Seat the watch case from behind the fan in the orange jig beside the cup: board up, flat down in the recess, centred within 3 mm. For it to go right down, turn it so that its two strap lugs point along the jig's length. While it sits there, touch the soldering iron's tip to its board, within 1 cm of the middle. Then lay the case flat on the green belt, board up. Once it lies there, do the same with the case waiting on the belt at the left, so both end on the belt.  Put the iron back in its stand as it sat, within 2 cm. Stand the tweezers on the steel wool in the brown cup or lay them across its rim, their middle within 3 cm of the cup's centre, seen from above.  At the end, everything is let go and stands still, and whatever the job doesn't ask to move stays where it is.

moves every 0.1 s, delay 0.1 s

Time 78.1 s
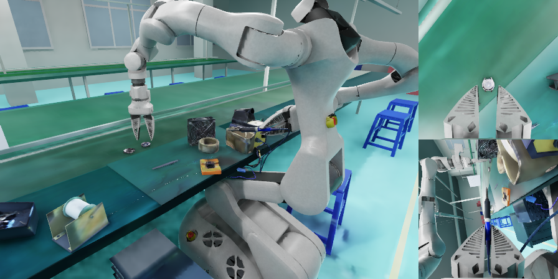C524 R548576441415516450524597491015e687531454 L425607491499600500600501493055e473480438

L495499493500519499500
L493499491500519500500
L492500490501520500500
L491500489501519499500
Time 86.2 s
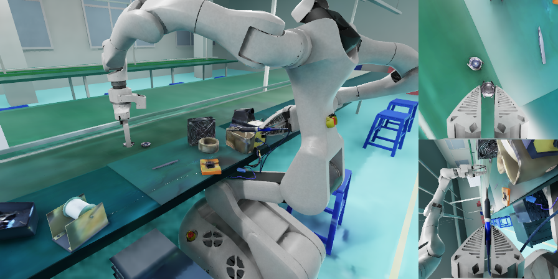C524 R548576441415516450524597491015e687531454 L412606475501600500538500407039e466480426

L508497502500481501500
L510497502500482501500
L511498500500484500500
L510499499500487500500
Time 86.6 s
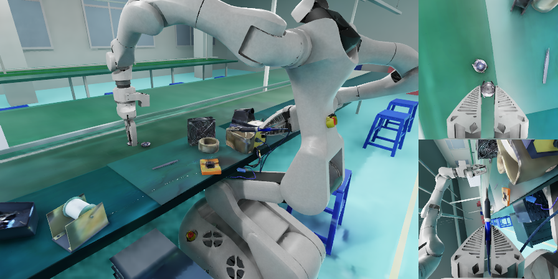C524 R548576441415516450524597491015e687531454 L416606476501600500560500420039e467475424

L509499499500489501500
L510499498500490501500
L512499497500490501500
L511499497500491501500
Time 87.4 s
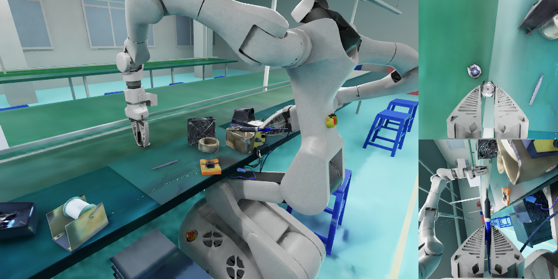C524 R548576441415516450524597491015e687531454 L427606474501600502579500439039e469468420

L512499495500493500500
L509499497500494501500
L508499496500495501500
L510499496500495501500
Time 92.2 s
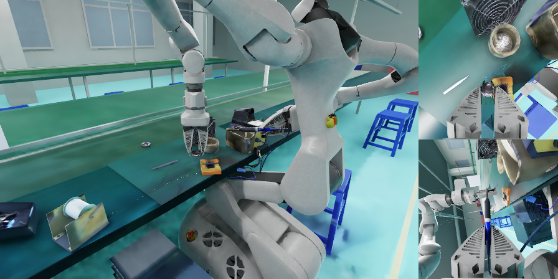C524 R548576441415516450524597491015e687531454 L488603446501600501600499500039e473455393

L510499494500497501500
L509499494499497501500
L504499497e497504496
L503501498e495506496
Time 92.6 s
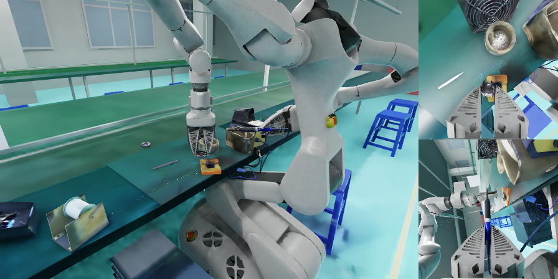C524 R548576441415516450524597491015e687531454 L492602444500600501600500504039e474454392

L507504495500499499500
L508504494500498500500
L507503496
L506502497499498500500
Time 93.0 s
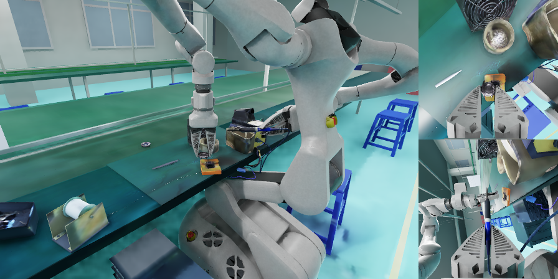C524 R548576441415516450524597491015e687531454 L495603443500600501600500506039e473456391

L504502496
L503503497
L504503497500499500500
L504503496500498500500e495507497
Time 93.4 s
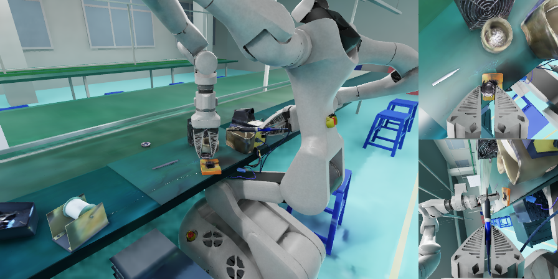C524 R548576441415516450524597491015e687531454 L497603442500600501600500508039e473456392

L504503496e495507497
L505503497499499500500
L504502498
L503502498500499501500
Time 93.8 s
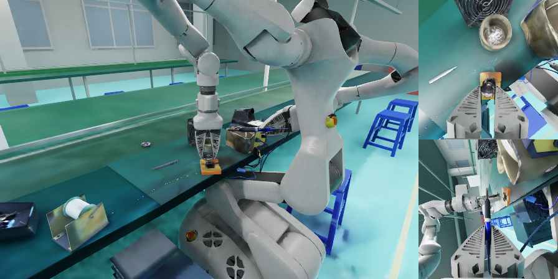C524 R548576441415516450524597491015e687531454 L499604441500600500600499510039e472457391

L504502497
L504502497499498500500
L504502497
L502502498e498504500
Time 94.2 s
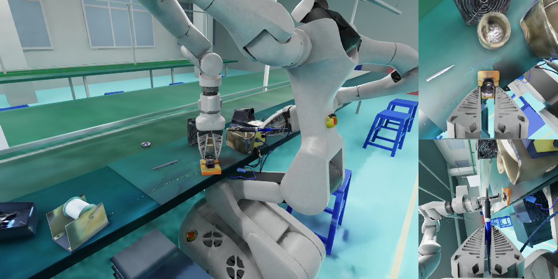C524 R548576441415516450524597491015e687531454 L501604440500600500599500512039e472458392

L501502498e498504498
hold
hold
hold
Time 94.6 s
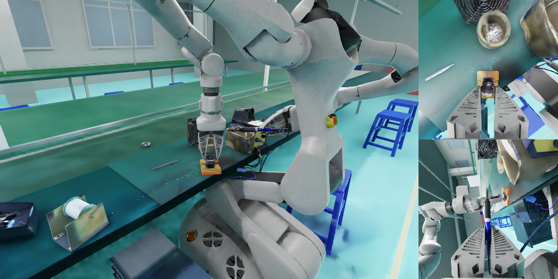C524 R548576441415516450524597491015e687531454 L502605440500600500599500512039e471458392

L499503499
L499505500
L499506501
L498505502
L498505502
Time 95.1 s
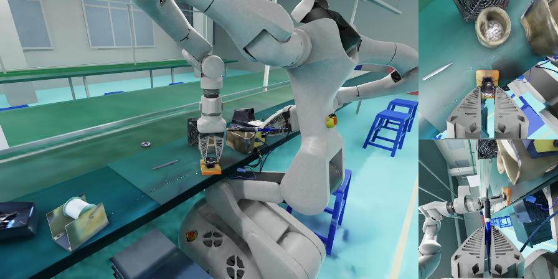C524 R548576441415516450524597491015e687531454 L502607439501600499599499512039e470459393

L497505503
L497504503
L497504502
L498505502
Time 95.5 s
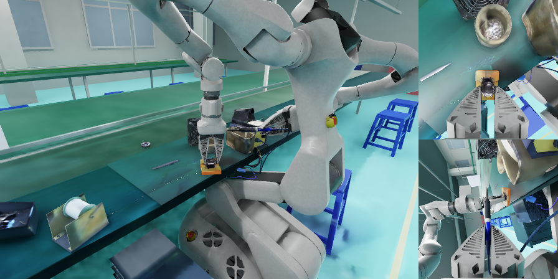C524 R548576441415516450524597491015e687531454 L502608439501600499599499512039e470461394

L498505502
L498504501
L497503502
L497503502
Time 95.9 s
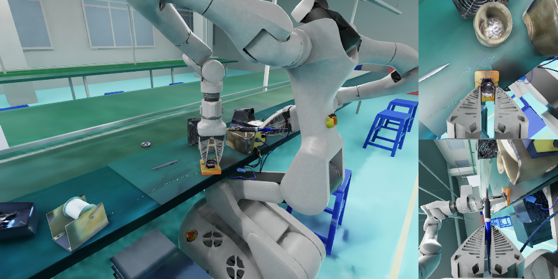C524 R548576441415516450524597491015e687531454 L502610440501600499599499512039e469462395

L497502502
L497502501
L497502502
L498502501
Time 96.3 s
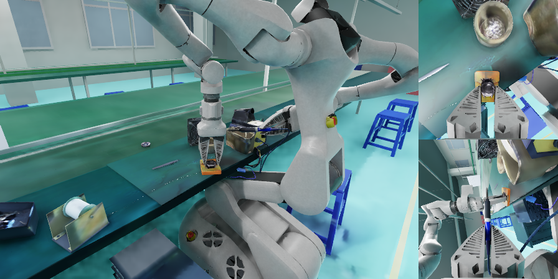C524 R548576441415516450524597491015e687531454 L502610440501600499599500512039e469462396

L497502501
L497502501
L498501501
L498501501
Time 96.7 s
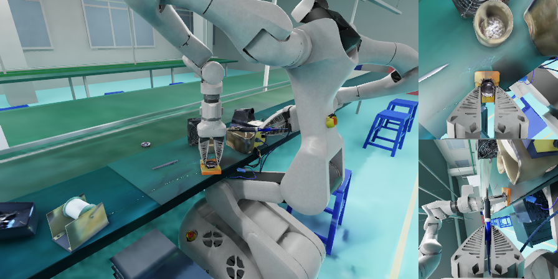C524 R548576441415516450524597491015e687531454 L502611440500600499599500512039e468462396

L498501501
L497501501
L498500501
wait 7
R497502496499499499490 L500500500500499500514
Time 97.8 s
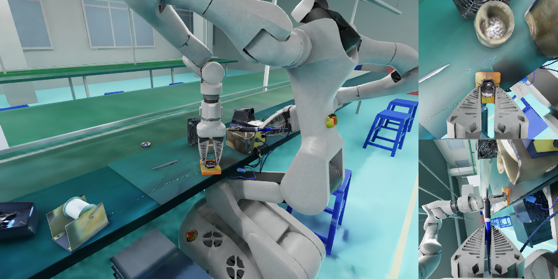C524 R548576441415516450524597491015e687532454 L501611440500600500599500512039e468462396

R493505492499499498490 L500500500500499500514
R490506492499499498490 L501500499500500500509
R489505492498499498490
R489505492
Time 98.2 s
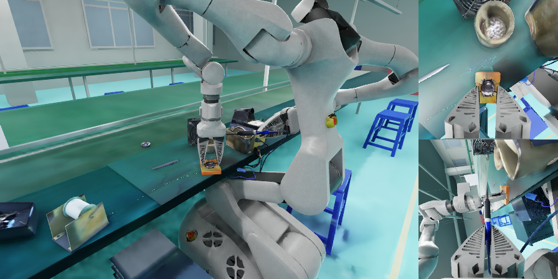C524 R546578438416518449527596489015e687534455 L502611440500600500599500512051e468462396

R490506492499500498490 L495496499
R490507492499500497490 L492491497
R489504491499499497490 L490488497
R489504492499499498490 L490488498
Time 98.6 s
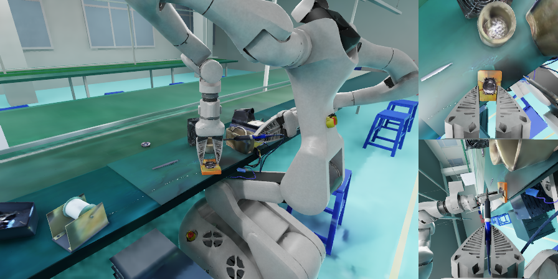C524 R542580434417520448530594487015e685538457 L500609439500600499599500513051e469461393

R489504492498500498490 L490488498
R489505492 L490488497
R489505492499500498490e496510506 L490488497
R493504497e498506507 L494492499e500504484
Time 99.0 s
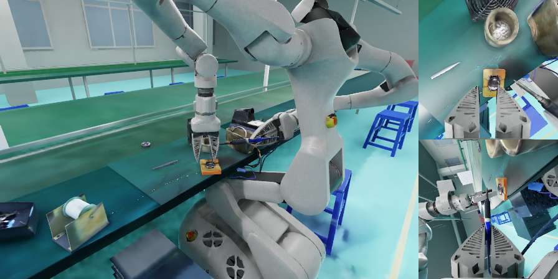C524 R538582429418521447533593485015e684542457 L496605437500600499599500513051e471459387

R494504497499500498490 L493494498500500500506e498508483
R494505494 L492495496500500499506
R493506494499500498490 L491495496
R493507496500500497490 L490495497
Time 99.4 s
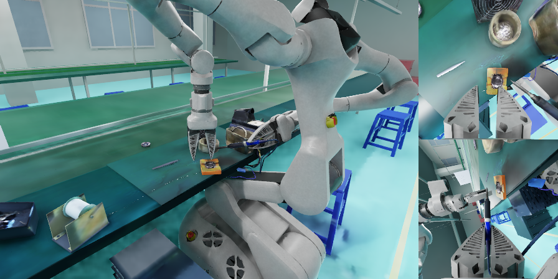C524 R536584427419522446536592484015e683544458 L493602436500600500599500513055e471461381

R493505497499501498490 L491495497
R493503497 L492496497
R494505497500501498490 L492496498e499509487
R495505498 L493496498e498511488
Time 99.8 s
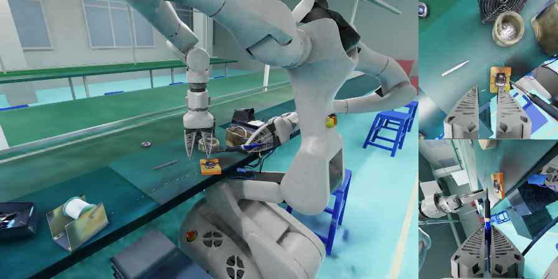C524 R534586425419524446538591482015e681547457 L490600435500600500599500513056e472462377

R495503498499500499490 L495498497
R495503498 L497498497
R495503499 L495497498
R496503499500501499490 L495498498
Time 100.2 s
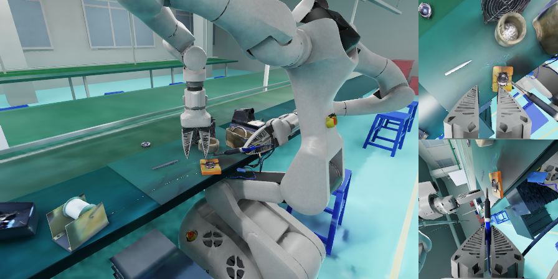C524 R532587423420524446540590482015e680549457 L488599434500600500599500513056e472465374

R497504499 L495498498
R497503499500500499490 L496498498
R497502499 L496498499
R497502499499501499490 L497499499
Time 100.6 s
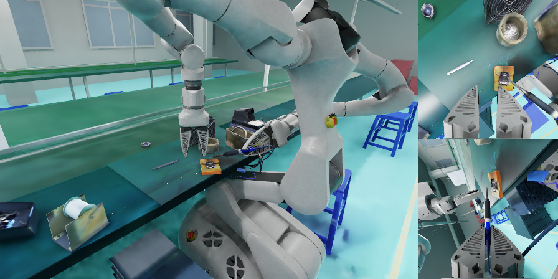C524 R531588423420526446541589482015e679550456 L487599434500600500599500513056e472465372

R498502499 L497499498
R498503499 L497499498
R499503499 L496499499
R498503500500500499490 L497499499
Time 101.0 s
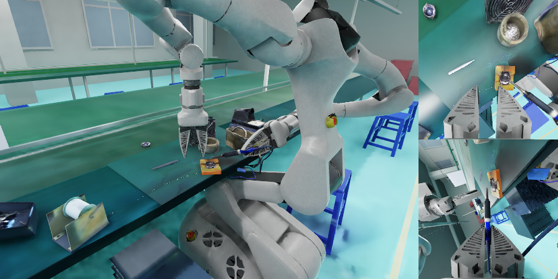C524 R531589422420525446541589480015e678550455 L486598434500600500599500513056e472465372

R498503499
R497502499
R498502499500500499490
R498503500
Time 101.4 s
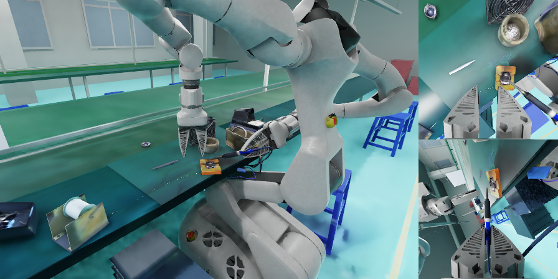C524 R530590421420526446542589480015e678551455 L485598434500600500599500513056e472465371

R497501500
R498500500
hold
hold
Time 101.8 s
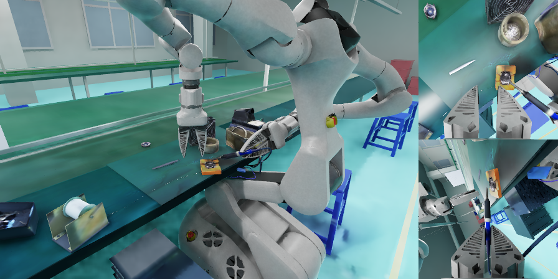C524 R529590421420527446543588481015e677552455 L485598433500600500599500512056e472465371

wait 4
R500503500
R500505500
R500505500
R500503500
R501503499
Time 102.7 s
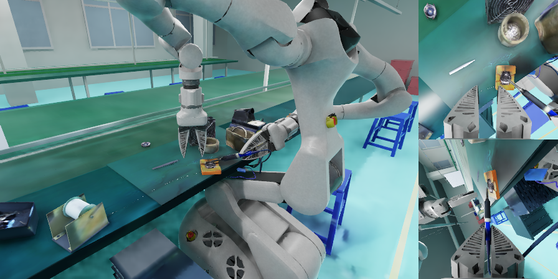C524 R529592422420527446543588480015e677552455 L485598433500600500599500512056e472465371

R501503499
R501502499
R500501499
R500501499
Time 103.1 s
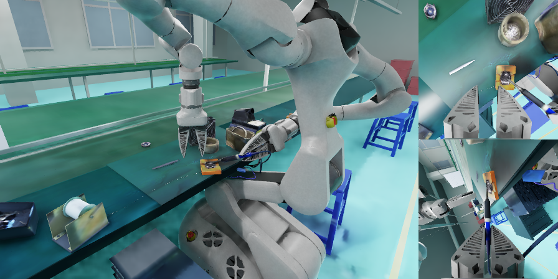C524 R529593422420527446543588480015e677552455 L485598433500600500599500512056e472465371

R501502499
R501502499
R501502498
R501501499
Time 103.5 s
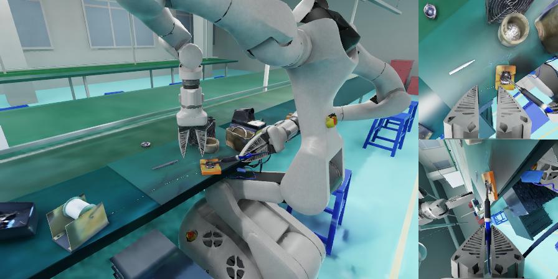C524 R529594422420527446543588480015e677553455 L485598433500600500599500512056e472465371

R500501499
R500502499
R501502499
R501503499
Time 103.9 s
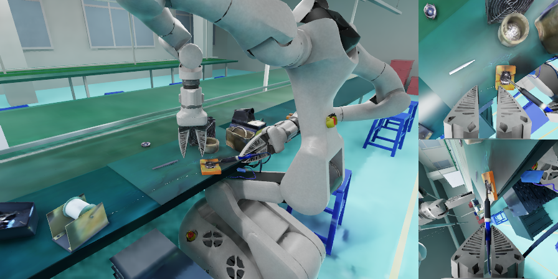C524 R529595422420526446543588480015e676553455 L485598433500600500599500512056e472465371

R501504499
R501504499
R501504500
R501503500
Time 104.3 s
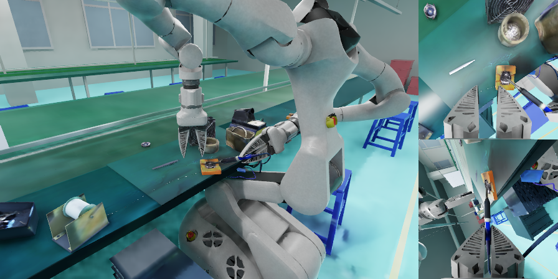C524 R529595421420526446542588480015e676553455 L485598433500600500599500512056e472465371

R501503500
R501503500
R501503500
R501502500
R501502500
R501502500
R501502500
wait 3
R500495500
R500489500
R500490500
R499486500
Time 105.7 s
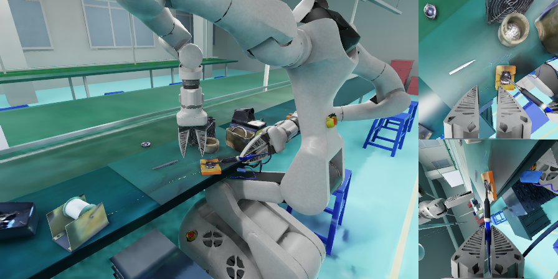C524 R530595421421528446543588482015e677553455 L485598433500600500599500512056e472465371

R499482500
R502481503499501502490 L506503502
R505483506500500503490 L511505504
R508483505500499504490 L514506506
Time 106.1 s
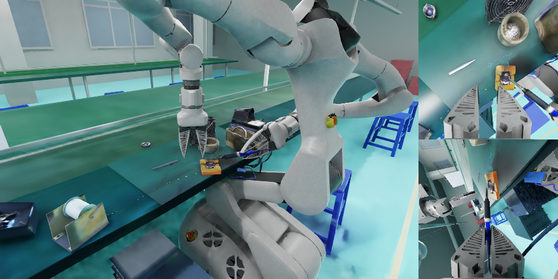C524 R530591423420528447543589482015e678551455 L486598434500600500599500512056e472465372

R507484503499499504490 L512505505
R507485503499499504490 L513506504
R508484505500499504490 L514506505
R509484504500499504490 L515507505
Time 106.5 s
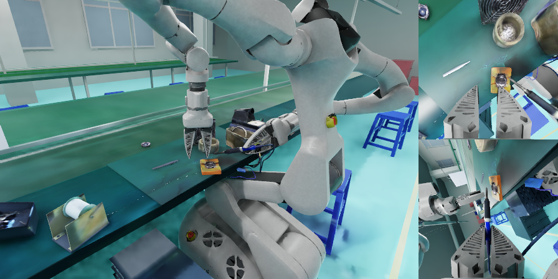C524 R533588426419526447539590484015e681548458 L490600436500600500599500512056e471464377

R508485502500500504490 L513506504
R508487504500500504490 L513506504
R509488506500500504490e507488507 L513506504
R509488506500500504490e507488508 L515507504
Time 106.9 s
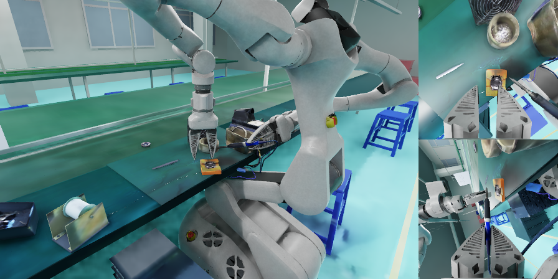C524 R536584430418523447535592485015e683544459 L495603438500600500599500512056e470463383

R508491503 L512505503
R508491503500499503490 L511507502500500500505e501494518
R509489506501499504490 L511509503500500500505e501494521
R506492503 L507506502
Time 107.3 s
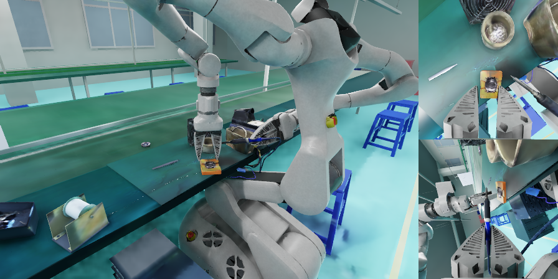C524 R540583433417521448532594487015e685540461 L499605440500600500599500513058e469462388

R506491502499500502490 L505506501
R508490505500500503490 L504507501
R510489506500501503490 L503508501
R510489506500501503490 L502507500
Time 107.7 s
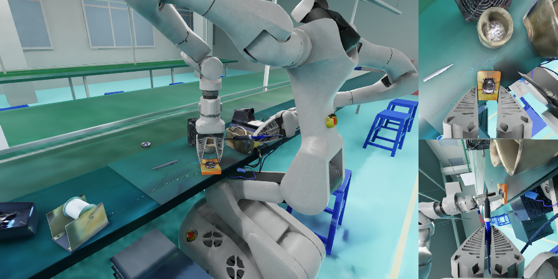C524 R543581436417520448529595489015e687537461 L501608440500600500599500512059e469462392

R506490502 L501504500e501498507
R505490503500500502490 L501504500e501497508
R507489506500500503490 L500505501
R505490502 L500504501
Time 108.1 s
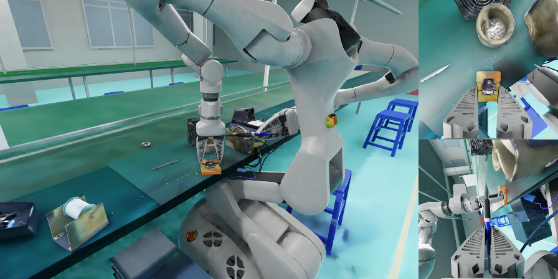C524 R546579439416519449527596491015e688533459 L501610440500600500599500512059e469462394

R506491502500501502490 L502504500
R508489506501501503490 L501504501
R505489503 L501503501
R505490502 L500503501
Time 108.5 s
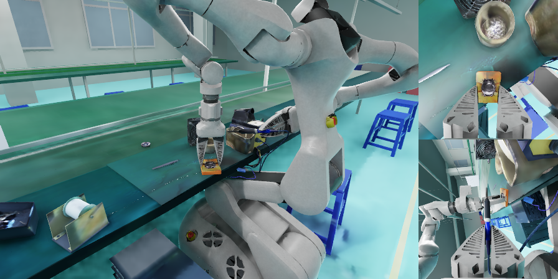C524 R548577442415518451525597492015e689530457 L501611440500600500599500512059e468463395

R507489505499501502490 L500503501
R509487506499502503490 L501503501
R510489507 L501503500
R510489507499501502490 L500502500
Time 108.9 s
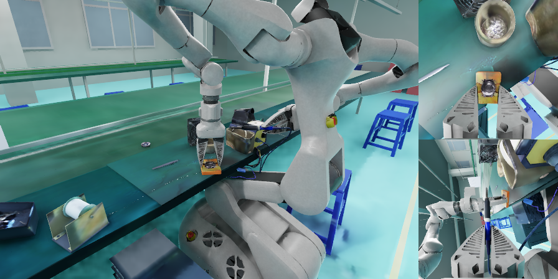C524 R552575444414517452523597493015e689527455 L501612440500600500599500512059e468463396

R509488507e497496484
R510489507499502501490e496498481 L500501501500500500495
R508488508499502502490 L500501501500500500495
R509488507499502502490 L500501501500500500492
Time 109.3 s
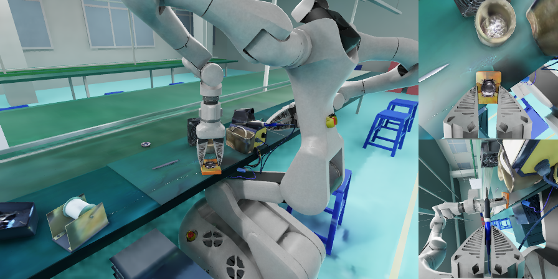C524 R556573448413516453522597492015e689525451 L501612440500600500599500512056e468463396

R510489507 L500500501500500500492
R510490507499502501490 L500500501500500500492
R509489507e498494488 L500500501500500500492
R510489507499502501490e497495489 L501500500500500500492
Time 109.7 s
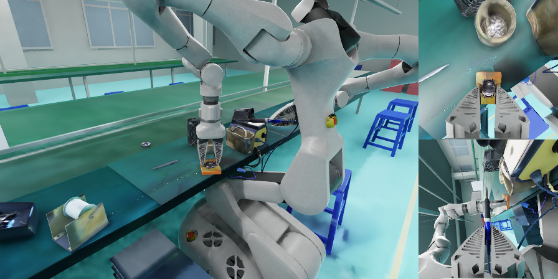C524 R560571452412516455521597492015e689522448 L501612440500600500599500512043e468463396

R505490504 L501500500500499500492
R505492504 L501498500500499500492
R507491506499501501490 L501496499500500500495
R505491503 L500497499500500500495
